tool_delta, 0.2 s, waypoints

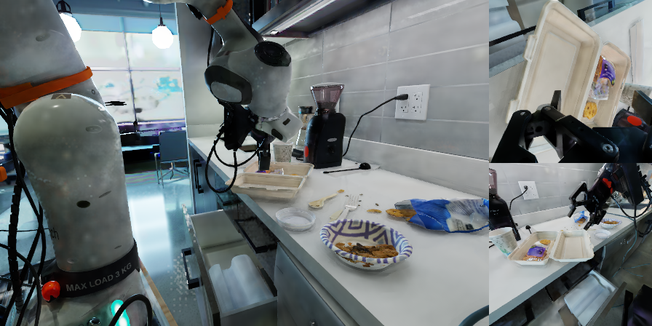R 43 164 743, -3 73 68, -1 -69 73, 82. Camera 290, -1 24 97, 100 4 0

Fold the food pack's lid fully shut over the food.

R510475495496492504501
